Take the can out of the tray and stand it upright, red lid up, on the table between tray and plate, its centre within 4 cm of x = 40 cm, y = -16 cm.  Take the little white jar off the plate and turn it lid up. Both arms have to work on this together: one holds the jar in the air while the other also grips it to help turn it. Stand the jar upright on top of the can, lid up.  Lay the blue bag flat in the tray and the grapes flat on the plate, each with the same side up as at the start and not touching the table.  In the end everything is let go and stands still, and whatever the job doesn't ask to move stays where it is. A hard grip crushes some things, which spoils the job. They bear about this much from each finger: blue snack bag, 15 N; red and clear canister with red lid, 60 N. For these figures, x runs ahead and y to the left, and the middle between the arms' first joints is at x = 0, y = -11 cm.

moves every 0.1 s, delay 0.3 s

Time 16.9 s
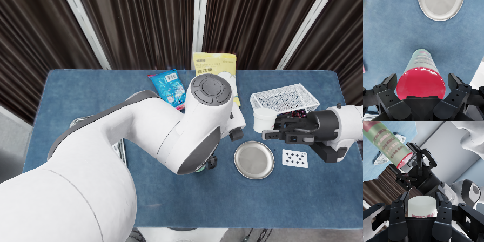C568 R541647302400505496499429430042e572559230 L504676301500600499531499405084e442552221

L502458497497498485500
L501462496495497479500
L500465496495496475500
L500470496495496473500
L500473496495496473500
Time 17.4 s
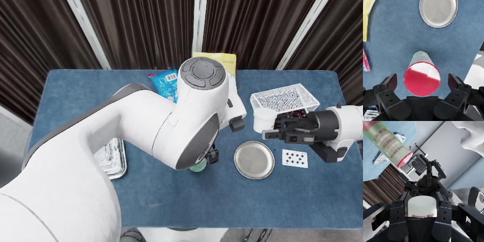C568 R541647302400505496499429430042e572559230 L505663302510599497534493406084e439551214

L504477496495496472500
L510479497496495472500
L516483500496495472500
L521487502496495472500
L523489504496495472500
